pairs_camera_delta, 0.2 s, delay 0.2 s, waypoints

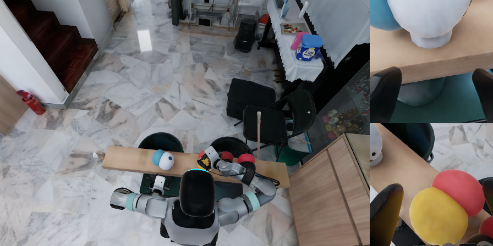R 108 178 1012, -45 -16 88, 77 -56 29, 75. L -120 304 1076, 19 -50 84, 96 27 -6, 68. Camera 1869, 1 -57 -82

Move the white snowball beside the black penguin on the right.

R: position x=-15 y=+6 z=+3 rotation rx=-0.4 ry=+0.3 rz=+0.1 grip=+1 | L: position x=-1 y=+4 z=-1 rotation rx=-1.5 ry=-0.2 rz=+0.8 grip=+1
